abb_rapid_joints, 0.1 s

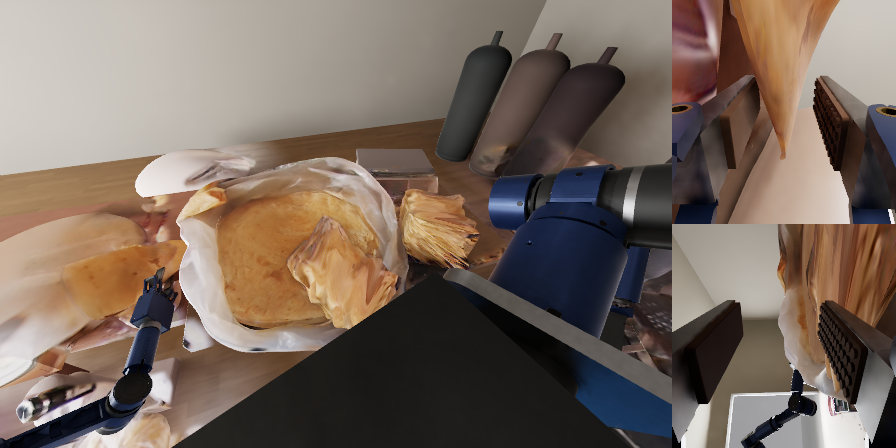R joints -120 40 -111 -128 97 -139, 137 -343 124, 90 43 -1, -2 2 -100, 43. L joints 47 67 -75 46 64 125, 616 199 29, 97 -17 -18, 20 17 96, 32. Torso joints 60. Base. Head -32 44. Camera 9 -31 645, 60 -39 -70, -54 -84 1
T_ROB_R: MoveAbsJ [-120.5,40.5,-111.0,-128.2,97.4,-138.9], vmax, fine, tool0;
T_ROB_R: g_MoveTo 43.2;
T_ROB_L: MoveAbsJ [47.2,67.1,-75.4,46.4,63.9,124.9], vmax, fine, tool0;
T_ROB_L: g_MoveTo 31.7;
Set_torso [59.7];
Set_base [0.0,0.0,0.0];
Set_head [-32.1,43.7];

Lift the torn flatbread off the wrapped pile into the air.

T_ROB_R: g_MoveTo 45.0;
T_ROB_L: MoveAbsJ [46.9,67.5,-74.4,46.5,63.5,124.3], vmax, fine, tool0;
T_ROB_L: g_MoveTo 27.3;
Set_head [-32.0,43.6];
